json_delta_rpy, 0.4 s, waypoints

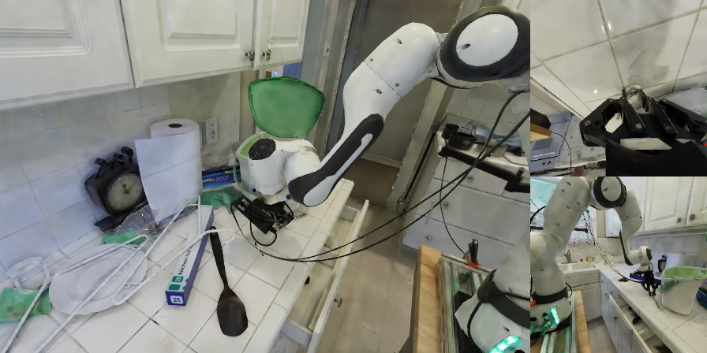R 576 -62 20, -3 -38 -93, 96 -27 8, 31. Camera 313 559 586, 40 -77 -50, -86 -50 7

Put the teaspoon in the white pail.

{"arm": {"position": {"x": -52.9, "y": 3.8, "z": 157.6}, "rotation": {"roll": 5.5, "pitch": 3.5, "yaw": 2.5}, "grip": 0.01}}
